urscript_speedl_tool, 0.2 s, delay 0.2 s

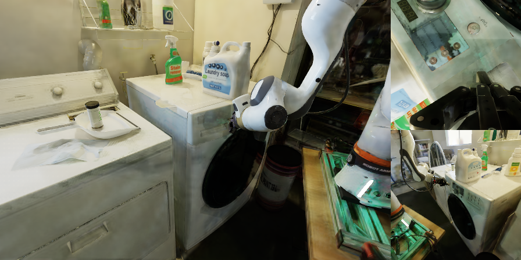R 177 370 785, -17 46 87, -32 81 -49, 0. Camera 312, 2 48 88, 100 -4 0

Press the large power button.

speedl(in_tool([0.092, -0.009, 0.046, 0.03, -0.04, -0.01]), a=5)
rq_move(255)
